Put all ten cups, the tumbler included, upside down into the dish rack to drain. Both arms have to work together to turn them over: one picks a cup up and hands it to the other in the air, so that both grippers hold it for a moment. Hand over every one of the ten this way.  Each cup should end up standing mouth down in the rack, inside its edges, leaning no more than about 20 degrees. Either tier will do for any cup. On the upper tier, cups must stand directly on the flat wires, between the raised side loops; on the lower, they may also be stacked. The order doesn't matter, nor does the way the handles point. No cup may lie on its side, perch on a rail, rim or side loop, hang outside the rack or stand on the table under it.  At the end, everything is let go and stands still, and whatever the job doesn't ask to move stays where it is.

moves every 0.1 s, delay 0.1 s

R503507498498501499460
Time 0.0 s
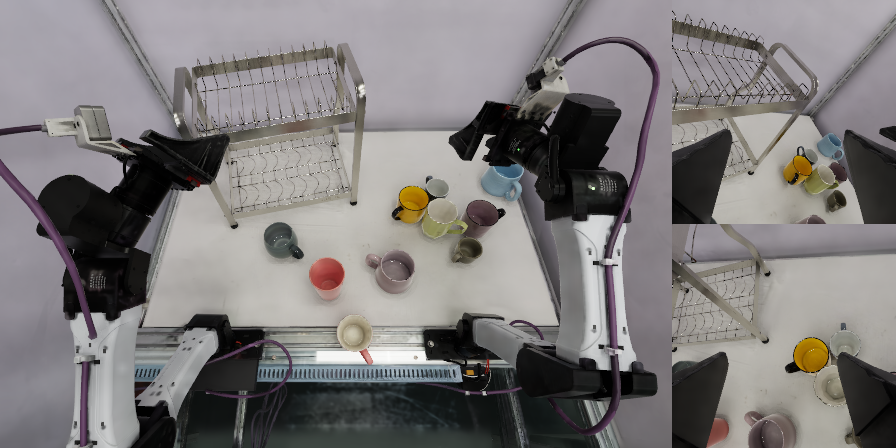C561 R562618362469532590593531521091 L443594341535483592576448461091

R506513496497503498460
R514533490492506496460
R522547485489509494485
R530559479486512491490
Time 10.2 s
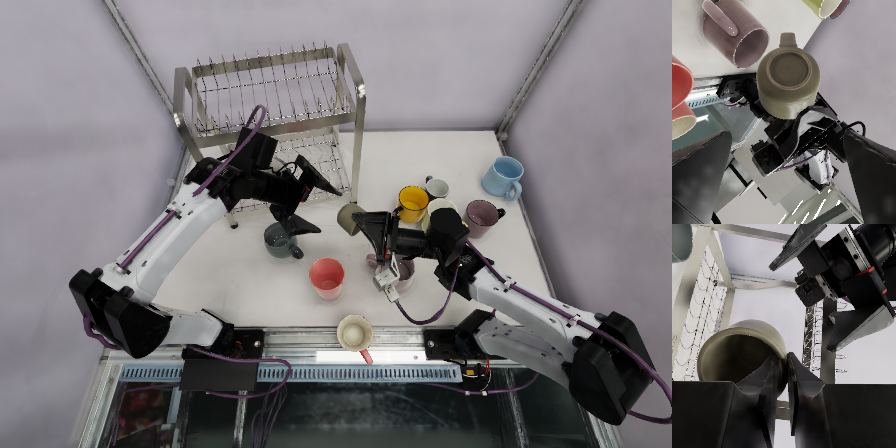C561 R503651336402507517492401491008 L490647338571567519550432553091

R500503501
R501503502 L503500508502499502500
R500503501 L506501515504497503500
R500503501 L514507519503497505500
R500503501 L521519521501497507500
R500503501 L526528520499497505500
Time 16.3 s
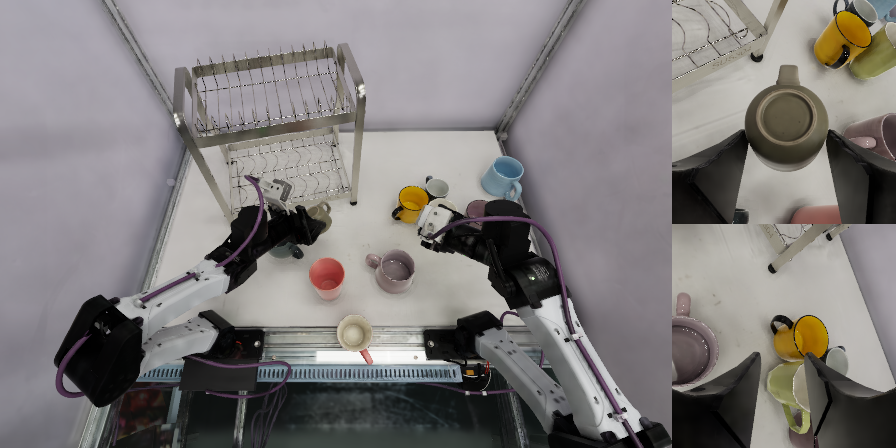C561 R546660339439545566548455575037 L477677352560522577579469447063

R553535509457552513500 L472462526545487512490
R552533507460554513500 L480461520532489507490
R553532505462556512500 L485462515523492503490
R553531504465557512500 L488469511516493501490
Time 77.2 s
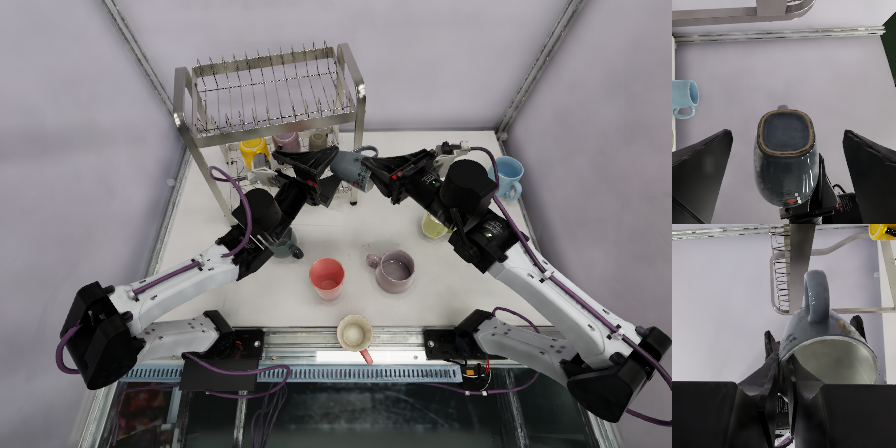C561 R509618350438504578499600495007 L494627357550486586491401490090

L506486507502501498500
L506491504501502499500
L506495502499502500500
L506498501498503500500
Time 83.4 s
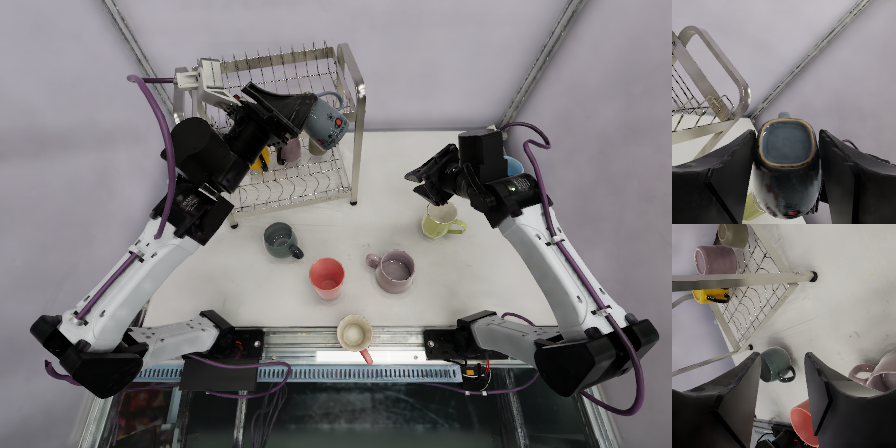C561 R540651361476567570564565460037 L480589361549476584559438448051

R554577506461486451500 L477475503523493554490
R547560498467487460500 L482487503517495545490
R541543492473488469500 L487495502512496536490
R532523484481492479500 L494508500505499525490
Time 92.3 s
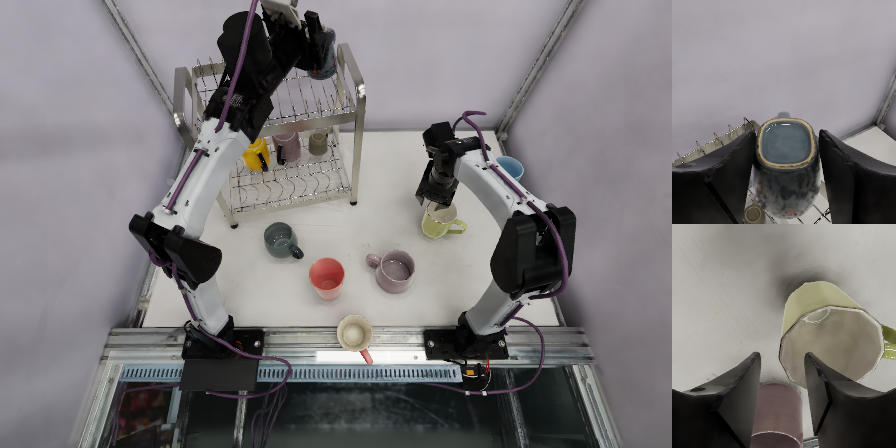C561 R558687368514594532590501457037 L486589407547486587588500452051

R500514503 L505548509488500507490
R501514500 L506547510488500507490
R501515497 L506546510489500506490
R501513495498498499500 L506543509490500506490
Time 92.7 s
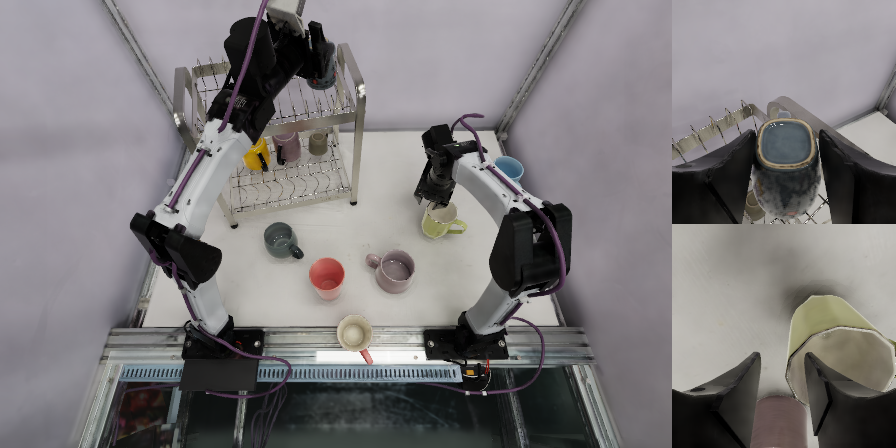C561 R558689371513593535591503458037 L486594408548493588588500452051

R501512495497498499500 L505542509491500505490
R501512494497498499500 L505542509491500505490
R501511494497498499500 L505541509491500504490
R501511494497498499500 L505537508492500504490
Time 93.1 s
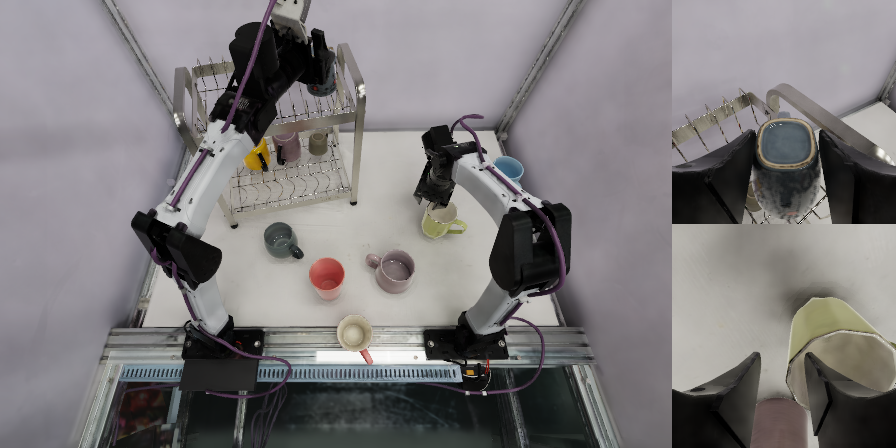C561 R558689371513593536591503458037 L487599408548497588588501452051

R501509494497498499500 L505535507493500503490
R501506496 L504535506494500503490
R500503499 L504532506494500503490
L503524505496500502490
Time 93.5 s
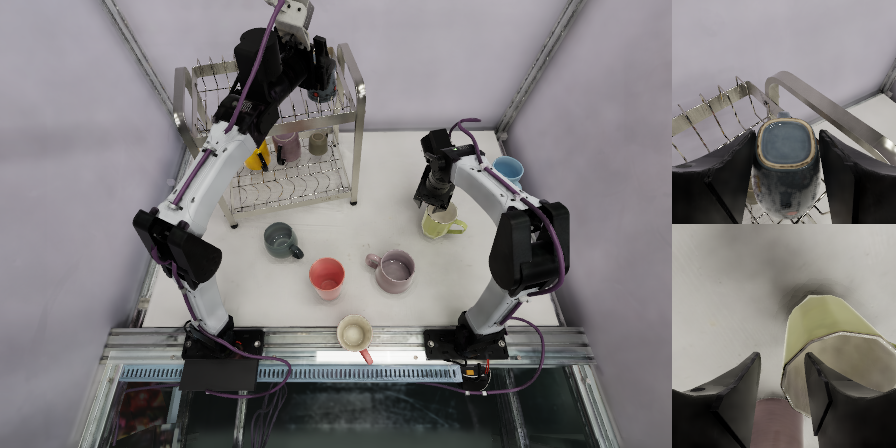C561 R558692369514593533591501459037 L487606409548502588588500452051

L502513503
L502512503
L503512503
L503512503
L502512503
L501510503
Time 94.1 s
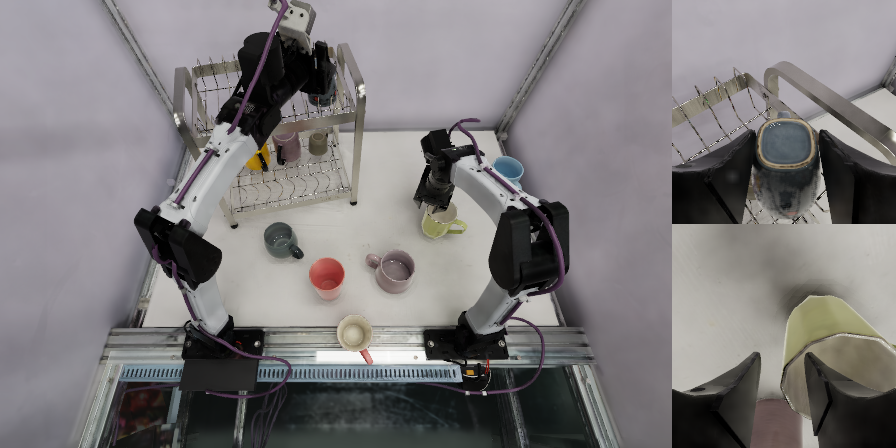C561 R558692369514593533591501459037 L487608410548503588588500452051

L501506502
L501505501
L501505501
L500505501
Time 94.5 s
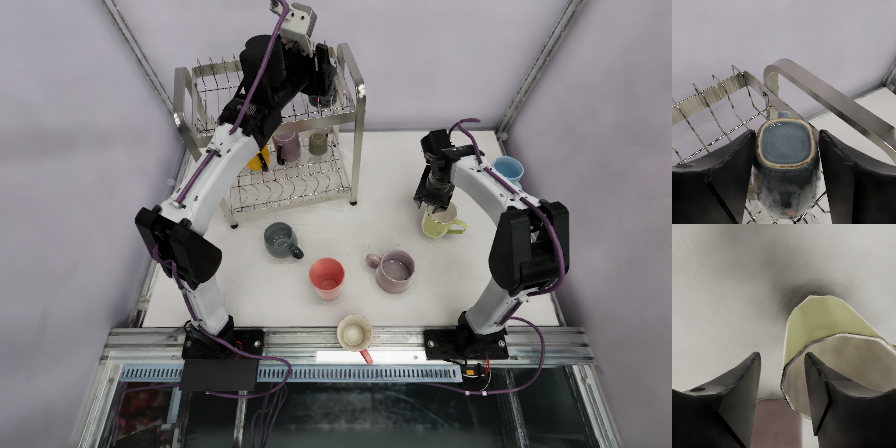C561 R558692369514593533591501459037 L487608410548503588588500452051

L500505501
L500504501
L500504500
L500504501
L500504501
L500504500
L500504500
L500504501
L500504501
L500504500
L500504500
L500504500
L499504501
R500499500500500500462 L500504501499500501524
R500499500500500500462 L500504500499500501524
R500499500500500500476 L500504500499500501523
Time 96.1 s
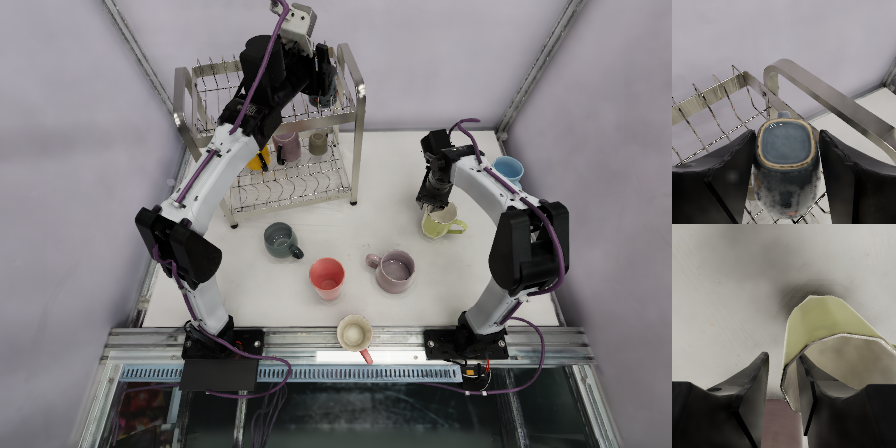C561 R558692370514593533592501460006 L487608410547503588588500453072

R500499499500500500495 L500504500
R500499499500501500494 L500503500
R500499499500501500494 L501503500
L501503500
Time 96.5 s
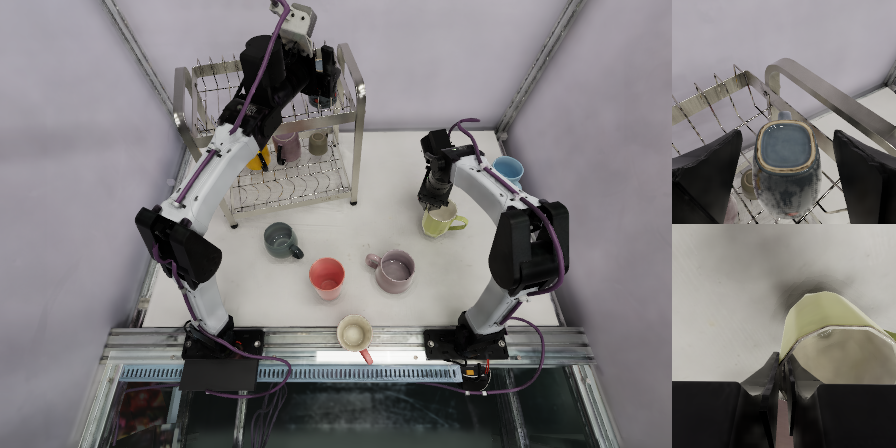C561 R558692370514593533592501460006 L487608410547503588588501453074

R500494499 L501499499
R500488499 L500495498
R497472498502499501494 L497488492500500499500
R495456497505497502494 L494480486
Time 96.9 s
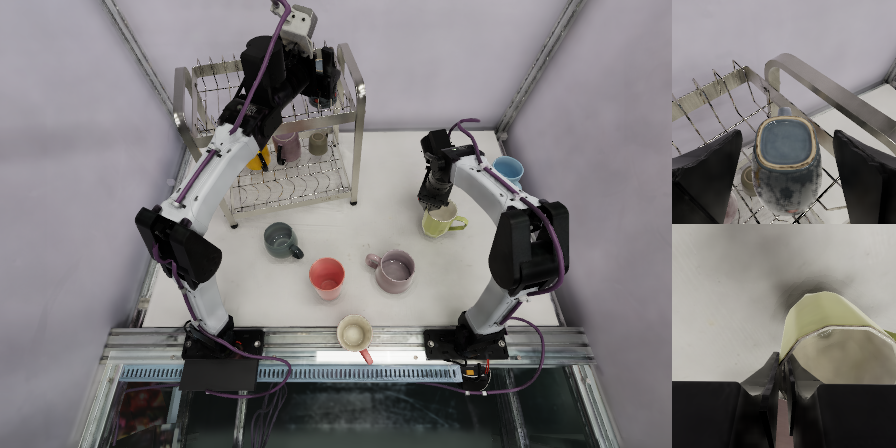C561 R558692369514594532591501459006 L487609410547505588588501453074

R483441493516490507494 L488475474503500498500
R472431488527484512494 L481469463504500497500
R460423479537477516494 L475465447507501496500
R451424477543471518494 L472460437509502494500
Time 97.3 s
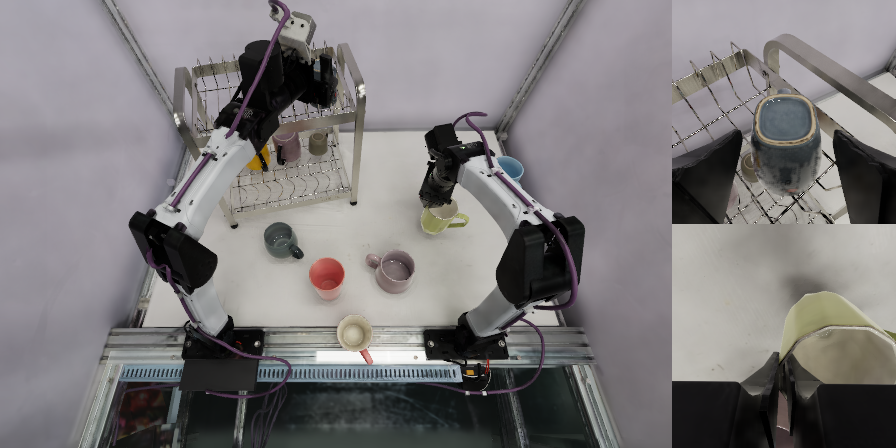C561 R555681365505591541593510466006 L485611405547509588588500453074

R448428482546469519494 L474462428512503492500
R445432489548468519494 L477463426515504491500
R444429492550468520494 L482468426514505489500
R442423493553467521494 L486470427514506487500
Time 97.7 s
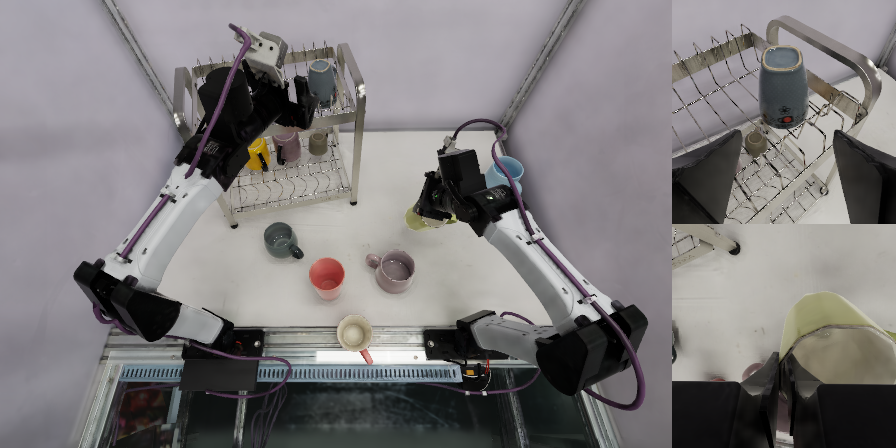C561 R542667353476571566594533499006 L475608385547504588588500453074

R441414492556468522494 L495476437505506480500
R441407491559468523494 L500485446496506475500
R441401488561469524494 L508494461482505467517
R443396484563470525494 L513506470472504463517
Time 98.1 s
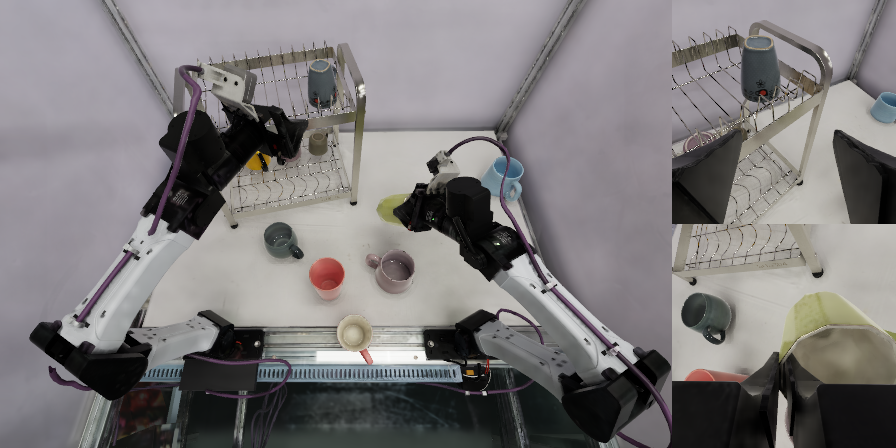C561 R527657346445539574582542539006 L472604365552494585585489448077

R446393480564472526494 L516516474464502460512
R450389475565474527494 L516524474459500459500
R462395477558479526494 L515526472458497459500
R472404478551484524494 L513523471458495458500
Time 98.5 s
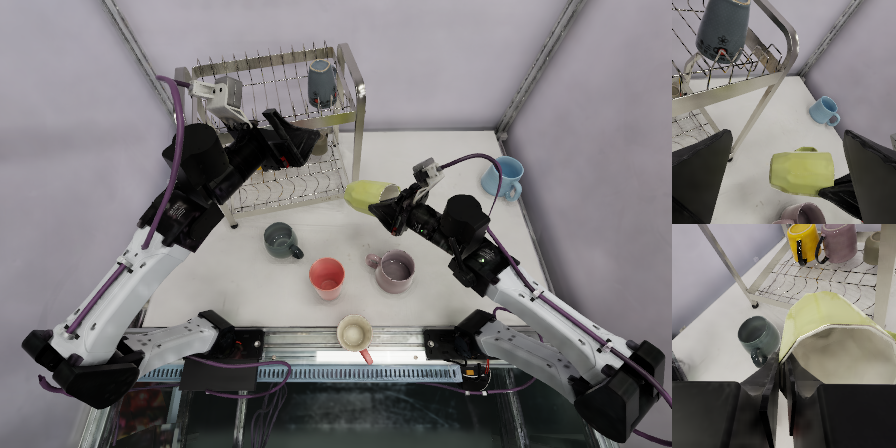C561 R512646342424503564561534571006 L478609357553502585573447456090

R485419481541489520494 L512523471458492458500
R497431484532495516494 L511523472458489457500
R504441487526498514494 L510523474459487459500
R505450489522499511494 L509522475461485460500
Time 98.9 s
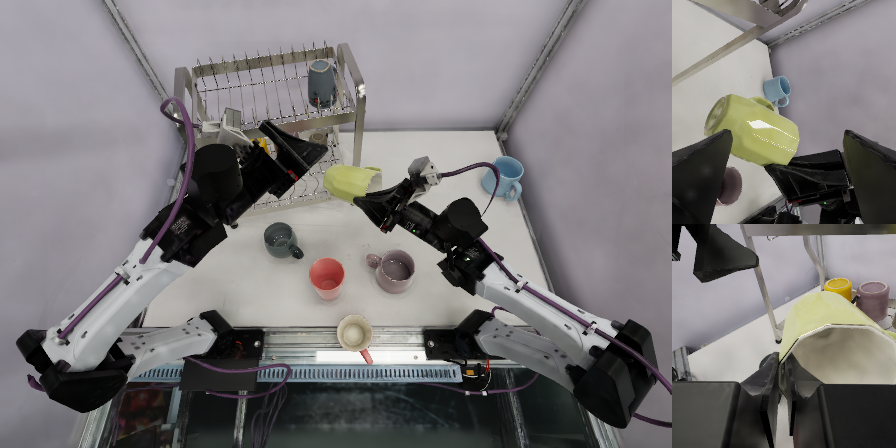C561 R505635340418481553549522584006 L484618347552519583544410493090

R505455490520499510494 L504516482469486468500
R505458490519499509494 L501510488476487475500
R505460491517500509494 L496503496486490483500
R505464492515500509494 L495499499492492489500
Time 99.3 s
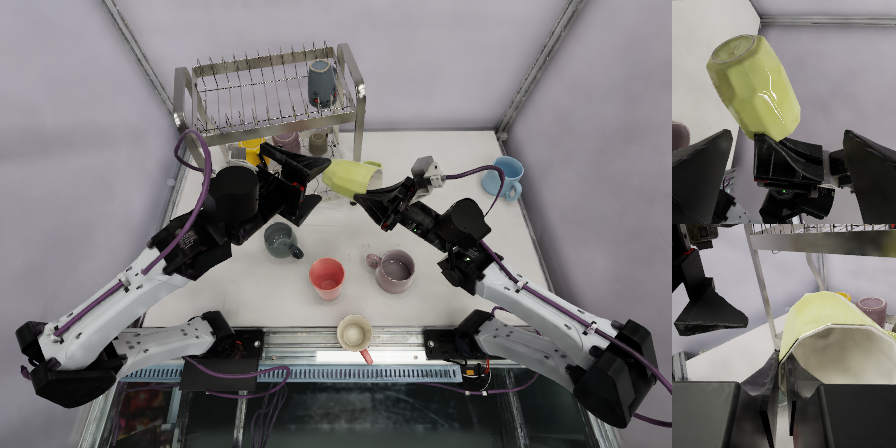C561 R505632340418476552548518586006 L487623342549528582522404519090

R505468493512500508494 L495498499496495493500
R505473494509500507494 L496496498498497496500
R504480496507500506494 L497496498499498497500
R503487498504500504494 L498496498
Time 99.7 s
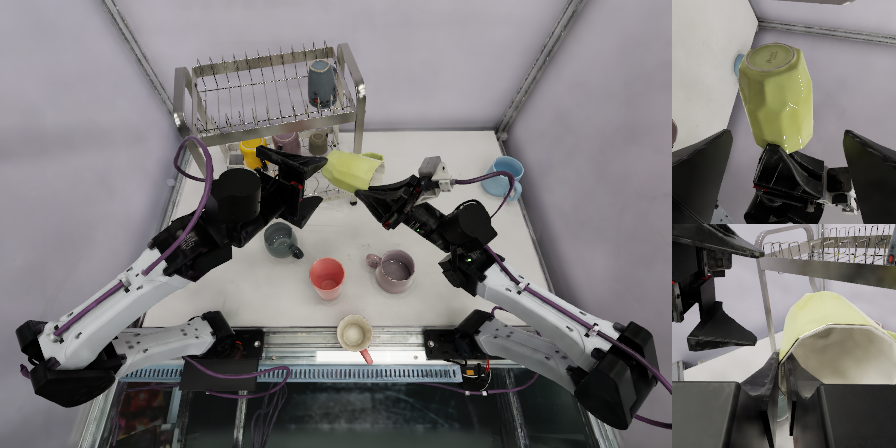C561 R505626338419468549547513587006 L486623342547529583515404525090

R501493500 L498496498
L499497498
R500502502 L499498499
R499503502
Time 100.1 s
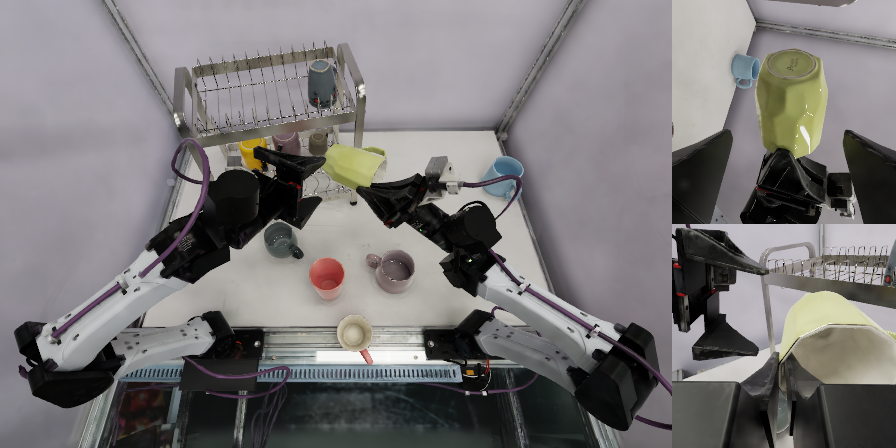C561 R506623337420463547547510588006 L486622341547528584513404525090

R499503501
R499503501
R499503502
R500503502
R499503501
R499502501
R499503501
R499502501
hold
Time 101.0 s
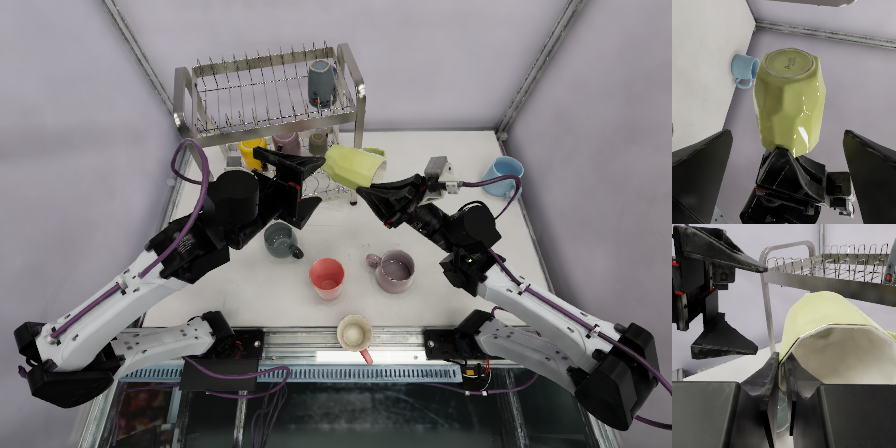C561 R506624338419464547547511588006 L486622341546529584513404525090

hold
hold
hold
hold
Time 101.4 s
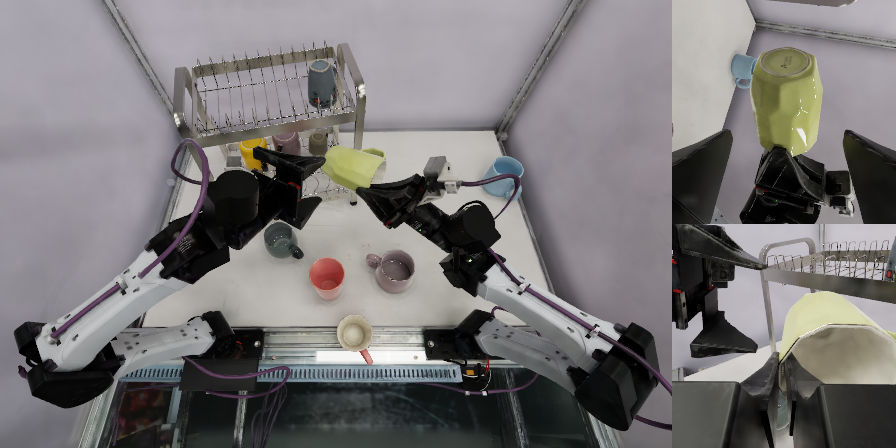C561 R506624338419465547546512588006 L486622341546529584513404525090

hold
R501498501
R501498500
R501498500 L504497504506501497500
R500498499 L507494507511502494500
R500498500 L510499516514501491500
R500498500 L512502522515500489500
R501498500 L516498528513500491500
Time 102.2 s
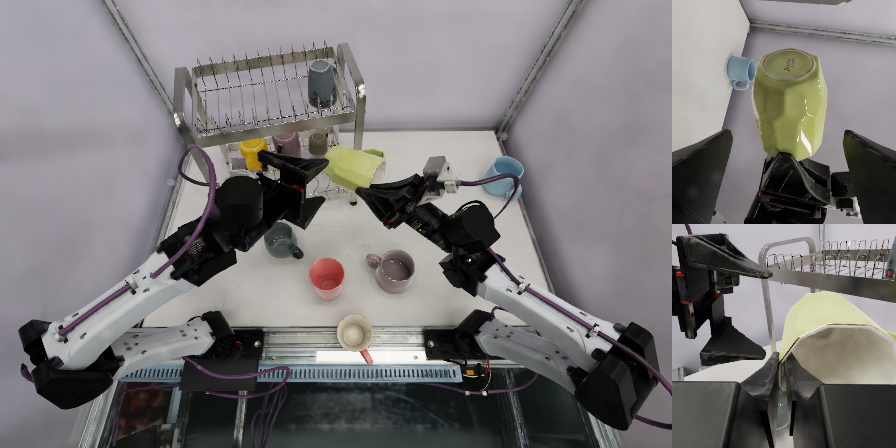C561 R506624338419465547546512588006 L488626344547521585511402519090

R501498500 L518493530510500493500
L517489524507501494500
L514488519506502495500
L511485515505502495500
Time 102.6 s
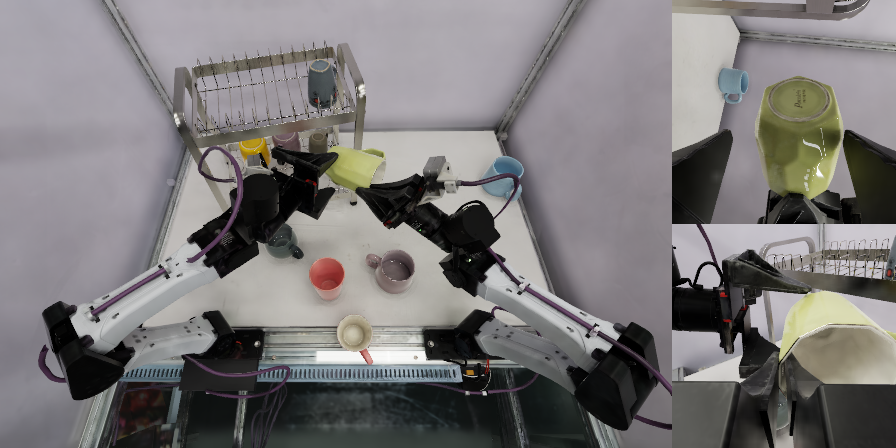C561 R506624338419465548547512588006 L492629352546517587509402515090

R500498499 L510485514505502496500
R500497499 L510486513504502496500
R500497499 L508487510504502496500
R500497499 L507486509504502496500
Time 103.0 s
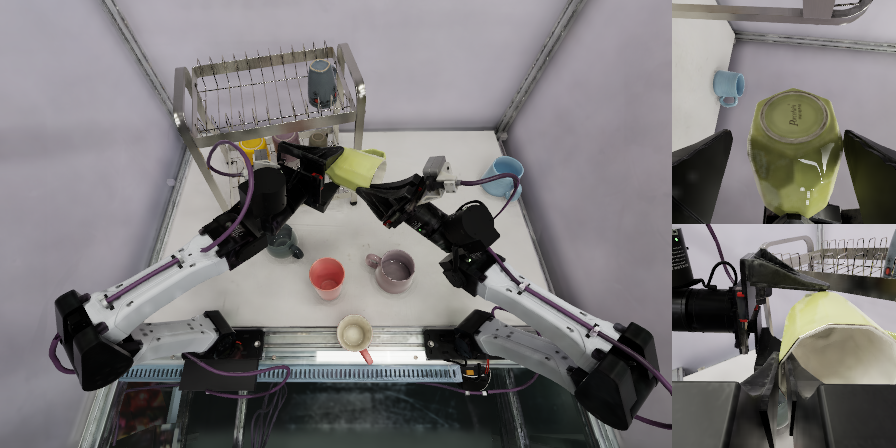C561 R506624338420465548547512587006 L495630356547516587508401514091

R500497499 L506486508504502497500
R500497499 L503489506501500497500
R500498499 L501492504499499497500
R499498498 L500493503499499497500
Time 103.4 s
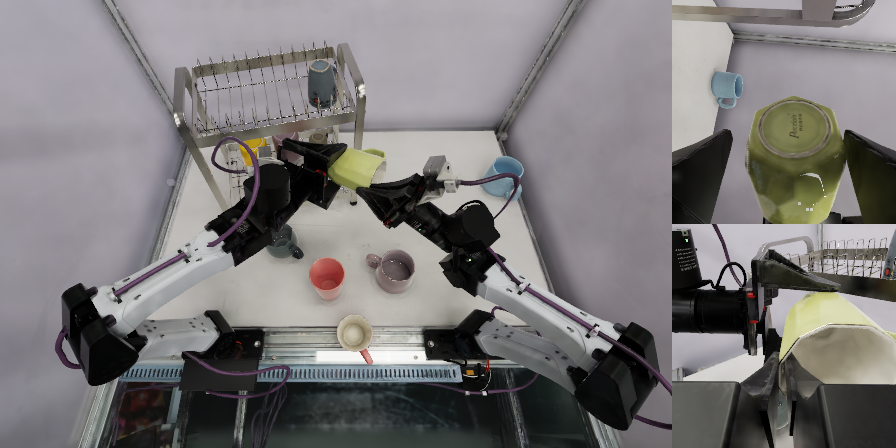C561 R506624338420465548547512587006 L496629358547515587507401514091

R499499498 L500493502499499497500
L500494502
L500494502500500497460
L500494502500500498460
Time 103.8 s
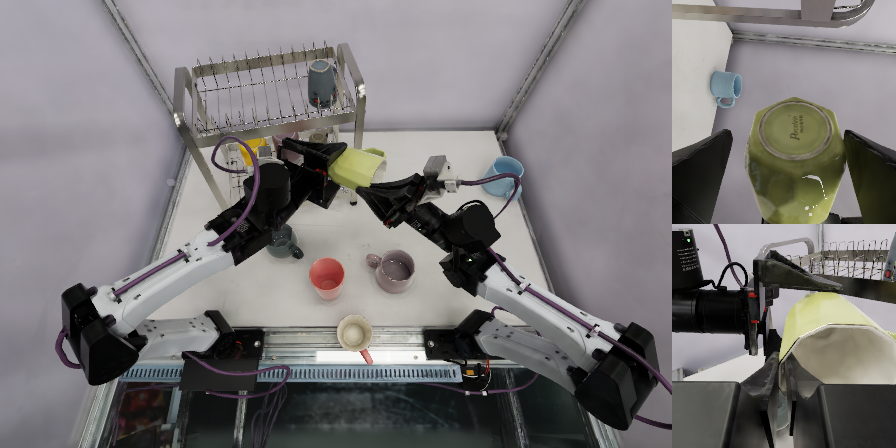C561 R506624338419465548547512588006 L496628358547515587506401514080

L500497501499500499460
L500498501499500499460
L499498502499499499460
L500499502500499499460
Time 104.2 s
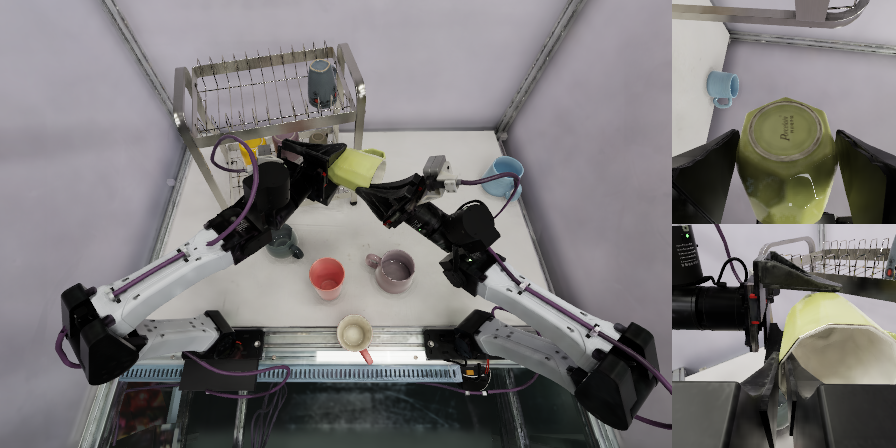C561 R506624338419465548546512588006 L496628358547515587506401514078

hold
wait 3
R501500500501500500524
R500500500501500500524
R500501500500500500522
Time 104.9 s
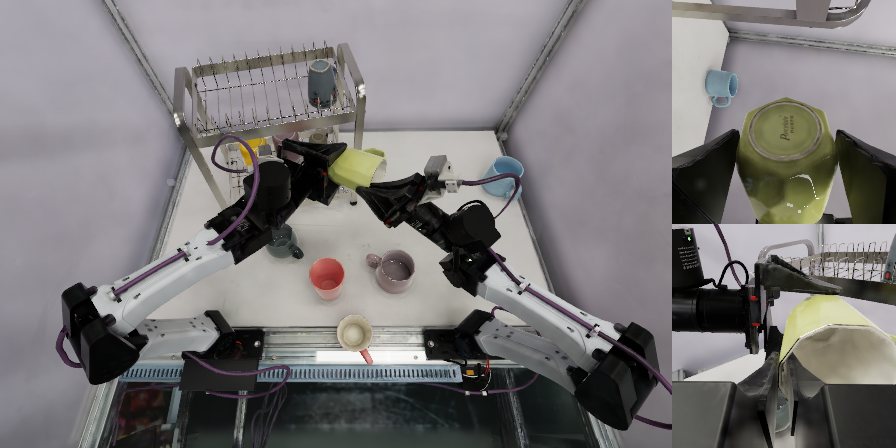C561 R506622338420463547547511588017 L497629358547516587505401516078

R498510501497500497500 L498495499
R498510502496500497500 L498495499
R498510502496500497500 L498495499
R498510502496500498500 L498495499
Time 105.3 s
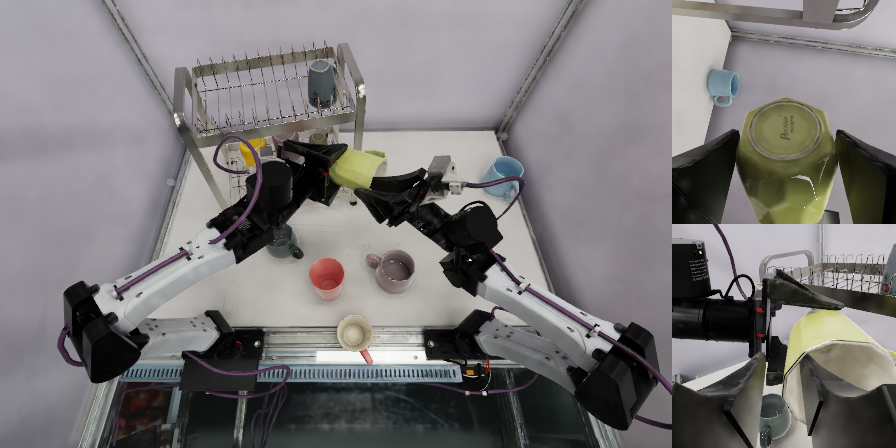C561 R506621338421461547547509588029 L497629358547517587504401516078

R501510500496500498500 L498495499
R503509499496500498500 L498495499
R515508493497500498500 L499495499
R526508486497499498500 L499495499
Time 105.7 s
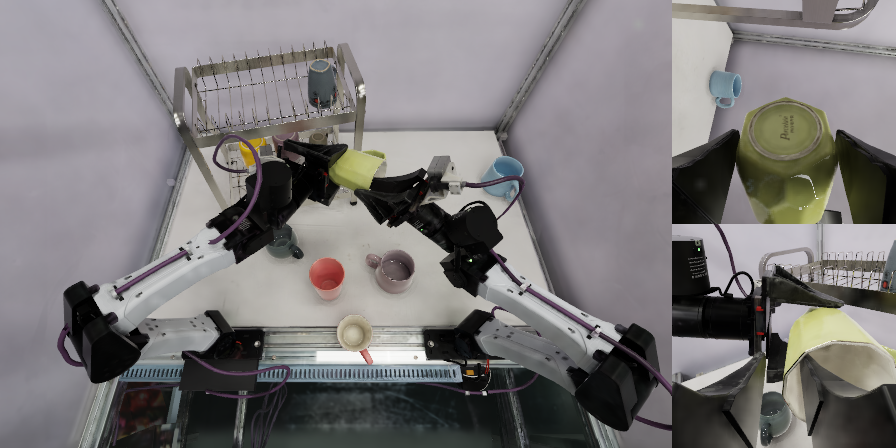C561 R507622337420462547547510588030 L497629358547517587506401515078

R534513478494498497500 L492487499505501502490
R535524472490497494500 L486479499509502507490
R516554471475493484508 L473458497519504516490
R498585476460491474508 L463436494528507523490
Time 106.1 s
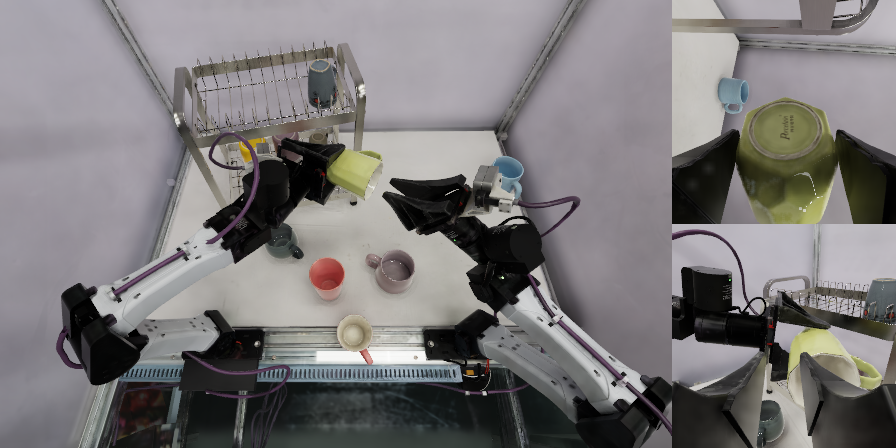C561 R520612327423453544548503587031 L494630360544517588514402512078

R482607478450489463506 L459417490536509528490
R477616476446490455500 L459406487541511532490
R480615470452491448500 L462411484543510536490
R486615469459493442500 L466422484542509540490
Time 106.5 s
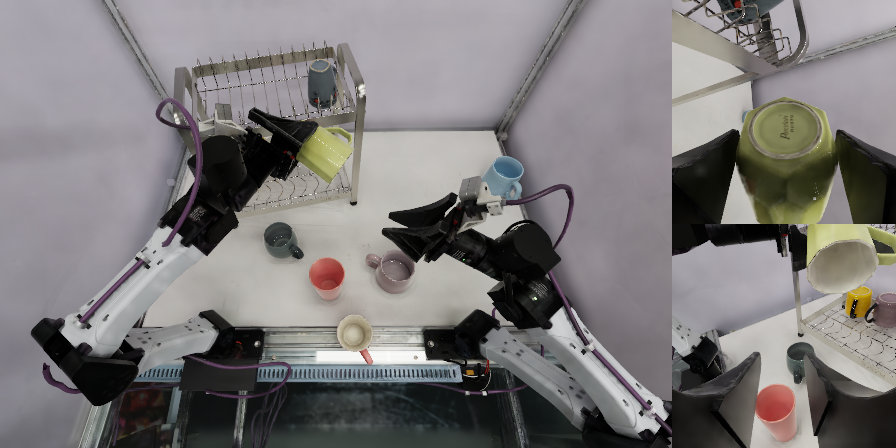C561 R517625317410486542539518590037 L478610361543503590541410483078

R493617471467493437500 L469433485540507542490
R500615469474493435500 L471439486539505543490
R507606468483491435500 L472440487539503543490
R511595466490489436500 L474441489539502543490
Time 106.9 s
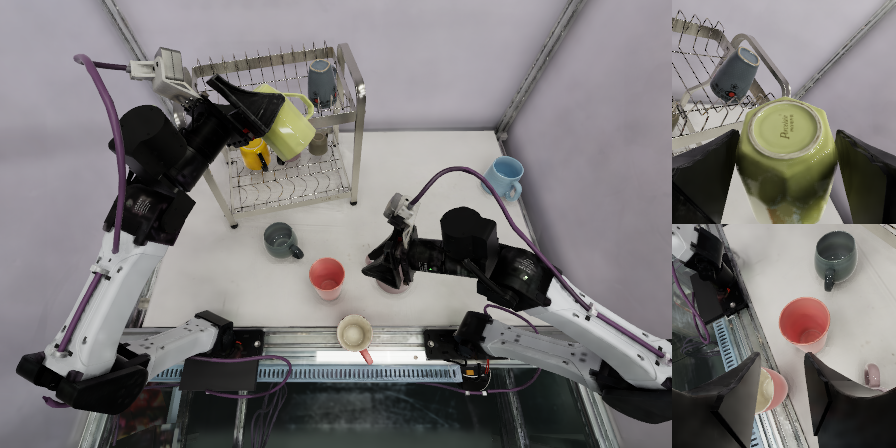C561 R508649306413542525537523590037 L463589359545486588571445456078

R515583468497487440500 L483453502533503537490
R518574471501486443500 L491467514526505531490
R522557480503489454500 L504488532516508521490
R524543487504492463500 L513500545510511513490
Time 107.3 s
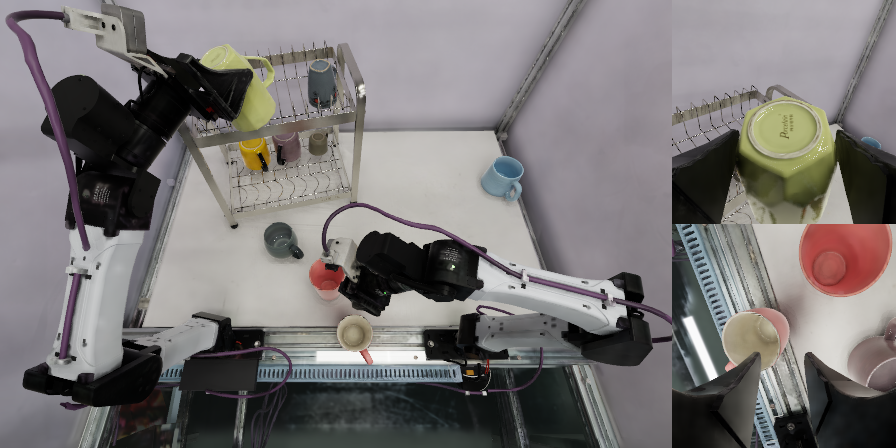C561 R504671294446584509527508596037 L454575363550477584584490447078

R527528496503497474500 L518502551507512506490
R526518499502499482500 L518498551507512503490
R524514501501501486500 L516489548509512500490
R522513500500501488500 L514482544511511499490
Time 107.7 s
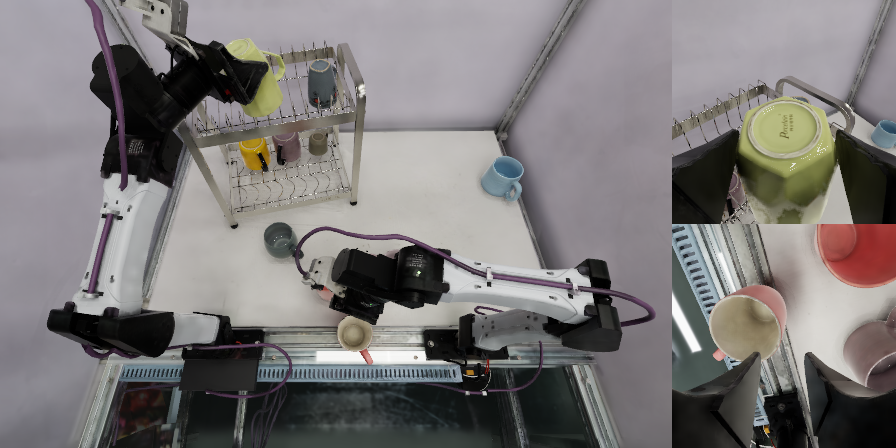C561 R506675293456589509524502597037 L457584381556484581581492442078

R520513499500501488500 L513479543512511498490
R520513499500501489500 L514481544511511498490
R518512499500500489500 L514484544509511497490
R515510499500500491500 L513488544507511497490
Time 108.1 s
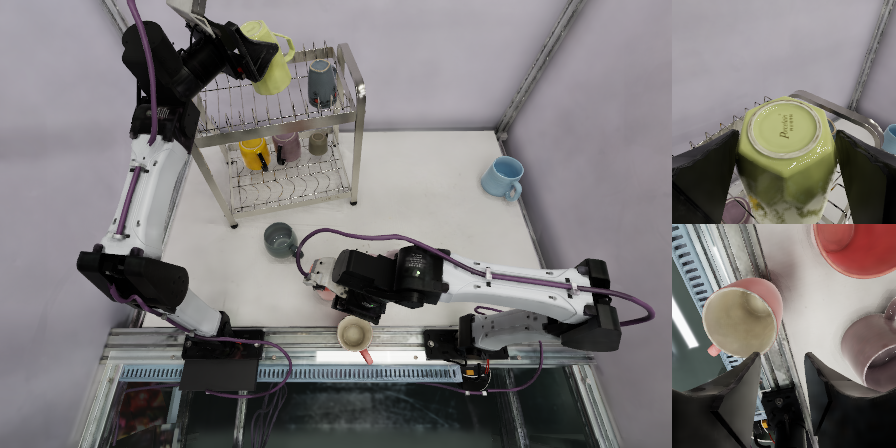C561 R508676294459591510525500597037 L459585399562481576577495437078

R511508498499500494500 L512490538506510497490
R506505498499500496500 L510489532506509498490
R503503499 L508487518505508498490
R501503499 L507484508505507498490
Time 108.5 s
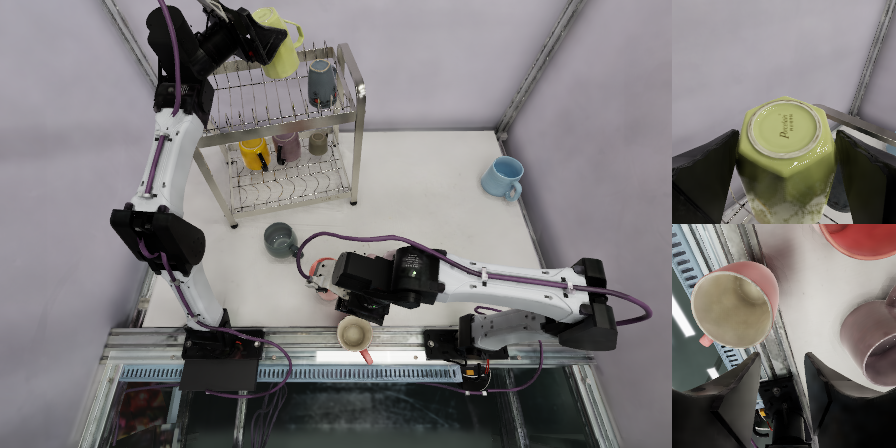C561 R511677294465593510525499597037 L462588415566479572573496432078

L505484497504506498490
L504484493503505498490
L504487492502504498490
L503488494502503498490
